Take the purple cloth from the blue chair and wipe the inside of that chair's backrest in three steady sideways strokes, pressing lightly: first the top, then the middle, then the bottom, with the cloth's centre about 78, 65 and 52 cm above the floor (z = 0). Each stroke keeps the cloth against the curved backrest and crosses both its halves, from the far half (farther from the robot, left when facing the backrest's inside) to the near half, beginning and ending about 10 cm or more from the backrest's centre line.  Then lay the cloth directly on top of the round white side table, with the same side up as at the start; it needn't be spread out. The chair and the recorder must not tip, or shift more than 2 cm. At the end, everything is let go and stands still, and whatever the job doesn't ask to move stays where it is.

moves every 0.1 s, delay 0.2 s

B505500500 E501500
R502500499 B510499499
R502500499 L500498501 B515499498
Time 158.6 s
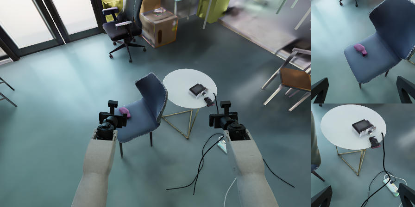C554 R586678358506559580599488502089e579651206 L445678358495559580599513497090e450651206 E500553

B518498498
B520498498
B520497498
B520497498
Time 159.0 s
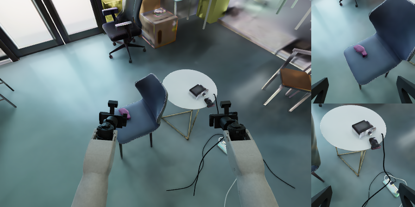C554 R585679363506559580599488502089e578652211 L444679363495559580599513497090e449652211 E500553

B520497497
B520497497
B520497497
B520497497
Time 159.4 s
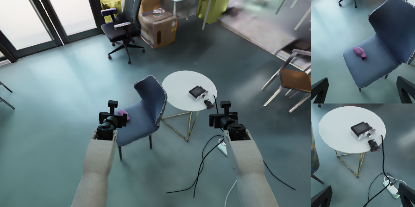C554 R589682361506559580599488502089e582656209 L448682362495559580599513497090e453656209 E500553

B520497498
B520497498
B520497498
B520497497
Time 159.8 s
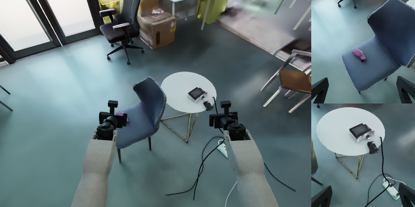C553 R586678366505559580599488502089e579651213 L445677365494559580599513497090e450651213 E500553

B520497497
B520497497
B520497498
B520497498
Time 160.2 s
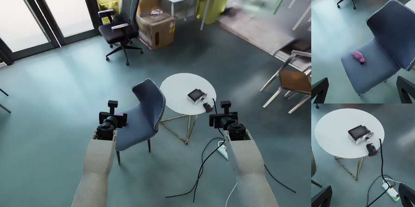C553 R586683367505559580599488503089e580656214 L446683366494559580599513498090e451656213 E500553

B520497497
B520497497
B520497497
B520497498
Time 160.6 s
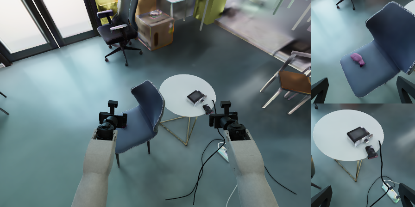C553 R587681366506559580599488502089e579655213 L446681366495559580599513497090e450655214 E500553

B520497498
B520497498
B520497497
B520497497
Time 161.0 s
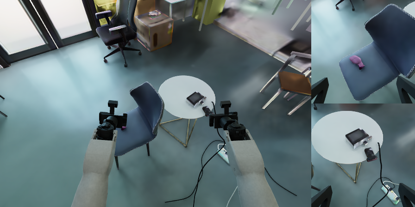C553 R585680363506559580599488502089e577653211 L444679363495559580599513497090e448653211 E500553

B520497497
B520497497
B520497498
B520497498
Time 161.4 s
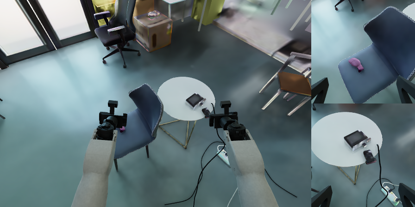C555 R591681362505559580599488503089e585654210 L450680361494559580599513498090e456654209 E500553

B520497498
B520497497
B520497497
B520497497
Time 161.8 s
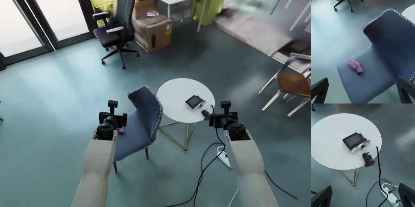C553 R582680364506559580599488501089e574653212 L442680365495559580599513496090e445653213 E500553

B520497497
B520497497
B520497498
B520497498
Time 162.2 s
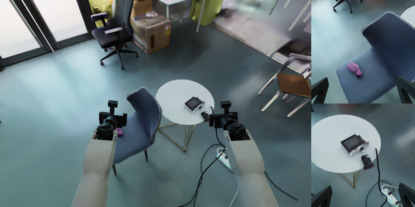C553 R589680367505559580599488503089e583654214 L448680365494559580599513498090e454654213 E500553

B520497498
B520497497
B520497497
B520497498
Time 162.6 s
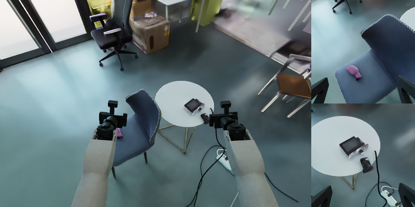C554 R585676366505559580599488503089e579649213 L444675364494559580599513498090e450649212 E500553

B520497497
B520497498
B520497497
B520497497
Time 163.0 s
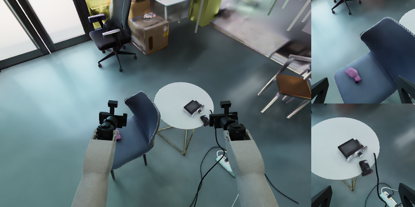C553 R585677362506559580599488502089e577650209 L444676362495559580599513496090e448650210 E500553

B520497497
B520497498
B520497498
B520497498
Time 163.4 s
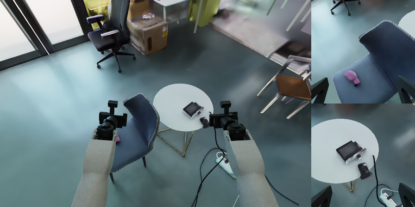C553 R587678365506559580599488501089e579651212 L446678366495559580599513496090e450651213 E500553

B520497497
B520497497
B520497497
B520497497
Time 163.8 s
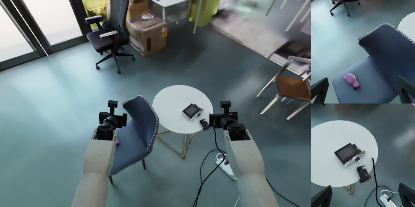C554 R586684365506559580599488502089e578657213 L445684365495559580599513497090e449657213 E500553

B520497498
B520497498
B520497498
B520497497
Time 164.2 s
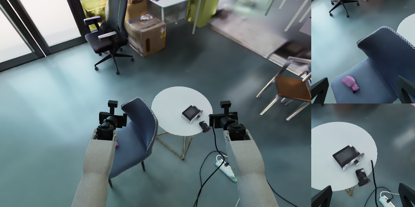C554 R586679365505559580599488502089e579652213 L445679365495559580599513497090e450652213 E500553

B520497497
B520497497
B520497497
B520497498
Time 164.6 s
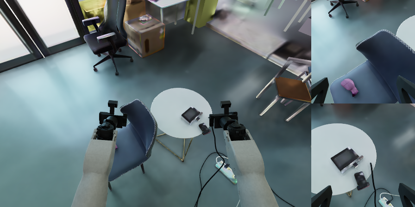C554 R589678364506559580599488502089e581651212 L448678365495559580599513497090e452651212 E500553

B520497498
B520497498
B520497497
B520497497
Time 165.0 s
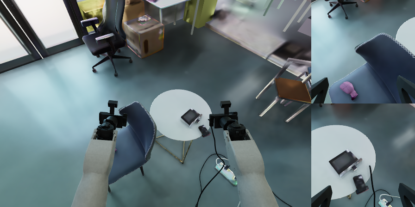C553 R585682368505559580599488503089e579655215 L444681367494559580599513498090e450655214 E500553

B520497497
B520497498
B520497498
B520497497
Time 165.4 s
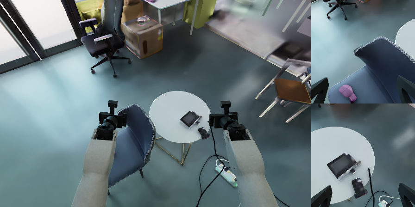C554 R587678368506559580599488502089e579651215 L446678368495559580599513497090e450651215 E500553

B520497497
B520497497
B520497497
B520497498
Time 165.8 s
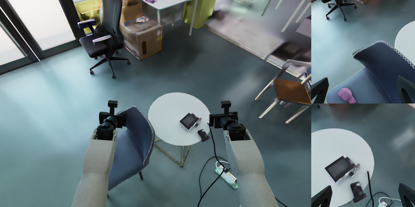C554 R585680362506559580599488501089e576653210 L444680364496559580599513496090e447653211 E500553

B520497498
B520497498
B520497497
B520498497
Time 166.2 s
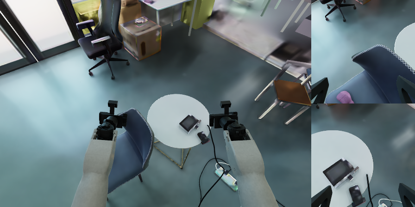C553 R586678365506559580599488502089e578651213 L445677366495559580599513497090e448651213 E500553

B520498497
B520497497
B520497498
B520497498
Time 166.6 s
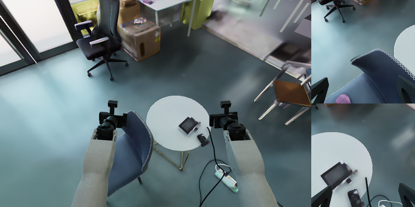C554 R588681364506559580599488502089e581654212 L447680365495559580599513497090e451654212 E500553

B520497497
B520497497
B521497497
B521497498
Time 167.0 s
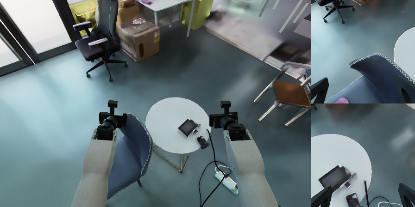C554 R588680362506559580599488502089e580653210 L447680362495559580599513497090e451653210 E500553

B520497498
B520497498
B520497497
B520497497
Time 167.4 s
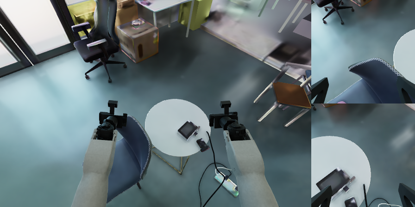C554 R587679364505559580599488502089e580652212 L446679364495559580599513497090e451652211 E500553

B520497497
B520497497
B520497498
B515498498
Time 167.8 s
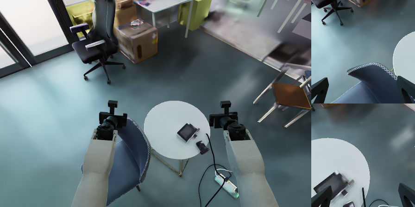C553 R591679364506559580599488501089e582652211 L450678365495559580599513496090e453652212 E500553

B510498499
B506499499
hold
hold
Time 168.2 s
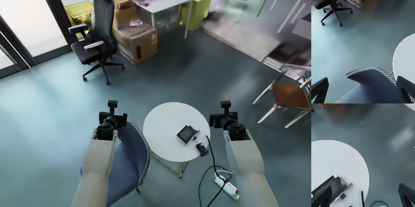C554 R589680364506559580599488502089e582653212 L448679364495559580599513497090e453653211 E500553

hold
hold
R488498497500495501460 L494507494499496499500
R477497495501489502460 L488514488497492498500
R463495491501482503460 L482523481496488496500
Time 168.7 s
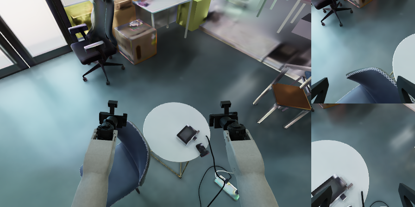C554 R589679364505559580599488503083e583653211 L448679364494559580599513498090e454653211 E500553

R459494488501480503460 L482531475494486494500
R457493487501479503466 L480534473494484493500
R456492488502478503481 L481534474494484493500
R456492488502478503500 L482532475494485494500
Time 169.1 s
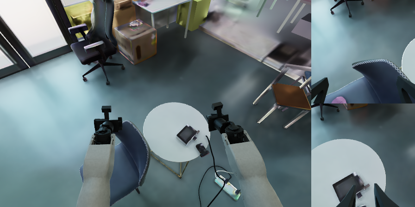C554 R572678360482558579596493527016e590652209 L439687357483563575599509514090e461653208 E500553

R457492488502479503506 L482532475494485494500e514499495
R456491490502479503506 L480531475494485494500e510499496
R455489491502478503505 L477532475494485494500
R456489492502478503505 L473530474494484495500
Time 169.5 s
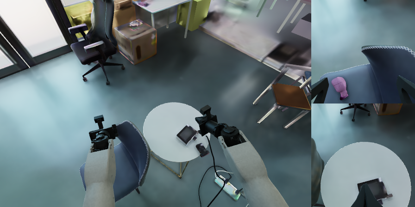C554 R553676354455555570583497555001e599650210 L431699347473571565593503535090e470653206 E500553

R458491492502479503505 L481531476495485494500e508499502
R457492492502479504505 L485531477495485494500e502500502
R456491491502479504500 L479529477495485495500
R456491492502479504500 L473529476494484496500
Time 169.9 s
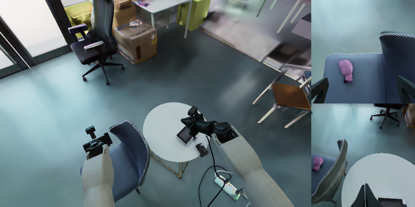C554 R533672349432550553562500579001e604648217 L421712336466578552583500555090e474653207 E500553

R456490493502479503500 L476529477495484495500e498500509
R455491493502479503500 L485529481496485493500e493501508
R455489494502479504500 L482529480495486494500
R474492499501488503500 L479516485496491499500
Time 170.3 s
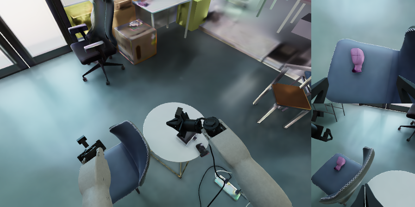C554 R514670343416545530534501594001e604647227 L411724326461584537569500573090e475653209 E500553

R490494504501496501500 L493503498500497500500e495500502
R500498503 L505498505
R502502500 L503500502
R502502500
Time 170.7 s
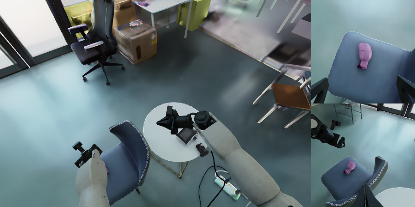C554 R504667342411542517519501598001e602646236 L406730321460587530561501579090e473653211 E500553

R502502500 L497499500
hold
hold
hold
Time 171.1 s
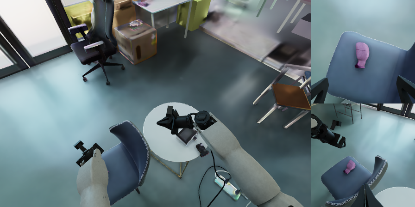C554 R504667342411542517519501598001e602646236 L406729322460587530561501579090e473653211 E500553

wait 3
R500506500e500507499 L500507500e500507501
R499513500e499514499 L500514500e500514501
R499520500e500520499 L500520500e500520501
R499522499e500523499 L500523499e500522501
R499523500e500523499 L500523499e500523501
R499522500e500523499 L500523499e500523501
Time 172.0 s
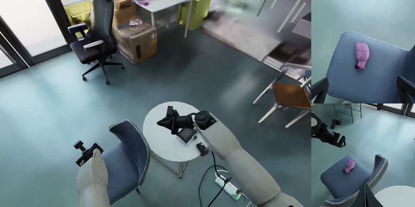C553 R501669344411542518520501598001e597647237 L402731324460587531562501579090e468654213 E500553

R499522500e500523499 L501523500e500523501
R499522500e500523499 L501523500e500523501
R499522500e500523499 L501523500e500523501
R499522500e500523499 L501523500e500523501
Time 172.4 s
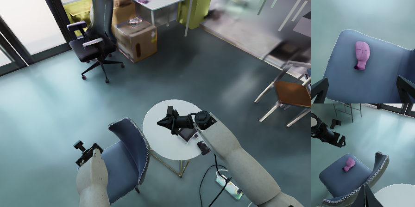C554 R501668340411542518520501598001e598646233 L402730321460587531562501579090e469654210 E500553

R500522499e500523499 L501523500e500523501
R500523499e500523499 L501523500e500523501
R499523499e500523499 L501523500e500523501
R500522500e500523499 L500522500e500523501
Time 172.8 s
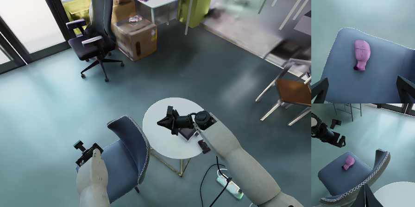C554 R504667343411542518521501598001e601645235 L405729324460587531562501578090e471653212 E500553

R500522500e500523499 L500523500e500523501
R500523500e500523499 L500523501e500523501
R500523500e500523499 L500523500e500522501
R500522500e500523499 L500522500e500522501
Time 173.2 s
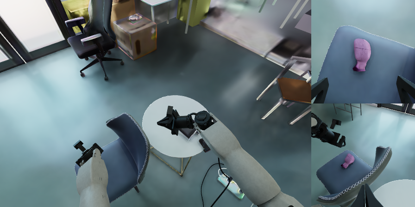C553 R505668341411542516518501598001e603646236 L406730320460586530560501580090e474654210 E500553

R500522500e500523499 L500522499e500522501
R500523500e500523499 L500523500e499523501
R500523499e501523499 L500523500e499523501
R500523499e501523499 L500523500e499523501
